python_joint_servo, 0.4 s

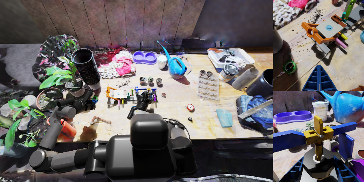R joints -47 -18 62 -88 35 94 1, 525 -97 75, 90 -36 -26, -37 -93 0, 52. L joints 9 78 19 -116 101 51 117, 409 310 172, 60 -47 -65, -62 -78 -1, 0. Camera -89 27 1154, 51 -2 -86, -3 -100 1
right.servo_j([-0.824, -0.306, 1.081, -1.541, 0.618, 1.639, 0.016])
right.gripper.move(0.052)
left.servo_j([0.155, 1.358, 0.327, -2.026, 1.771, 0.885, 2.047])
left.gripper.move(0.000)

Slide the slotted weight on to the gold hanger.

right.servo_j([-0.822, -0.304, 1.086, -1.517, 0.623, 1.625, 0.034])
right.gripper.move(0.012)
